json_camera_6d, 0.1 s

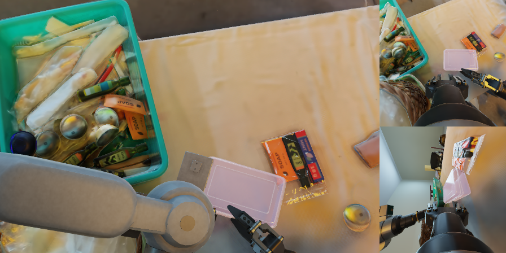R 83 169 907, -68 -55 49, 17 53 83, 61. L 6 162 903, 7 16 98, 95 27 -12, 31. Camera 975, 0 -38 -93
{"right": {"position": [0.083, 0.169, 0.907], "rotation": [0.712, -0.651, 0.264, 0.172, 0.526, 0.833], "gripper": 0.061}, "left": {"position": [0.006, 0.162, 0.903], "rotation": [0.288, -0.949, 0.129, 0.955, 0.274, -0.115], "gripper": 0.031}}

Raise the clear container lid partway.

{"right": {"position": [0.083, 0.162, 0.896], "rotation": [0.709, -0.654, 0.265, 0.170, 0.522, 0.836], "gripper": 0.060}, "left": {"position": [0.006, 0.162, 0.903], "rotation": [0.288, -0.949, 0.128, 0.955, 0.275, -0.115], "gripper": 0.030}}
